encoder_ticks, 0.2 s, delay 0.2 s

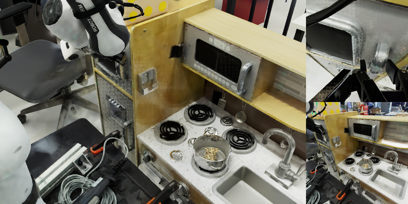R joints 8 7 20 -138 -131 170 -45, 464 292 398, 64 23 -74, 35 -94 0, 35. Camera -3 -491 958, 48 61 -63, 79 -62 0
2135,2125,2279,476,556,3984,1537,35

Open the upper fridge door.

2138,2121,2273,472,555,3985,1537,36
